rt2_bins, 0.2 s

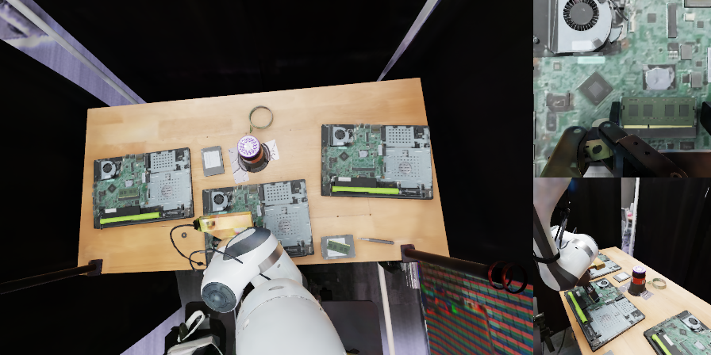R 391 196 36, 36 8 -93, 22 -97 0, 76. Camera 424 58 861, 16 10 -98, 13 -99 -8

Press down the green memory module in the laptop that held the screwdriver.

0 128 128 128 128 128 128 34
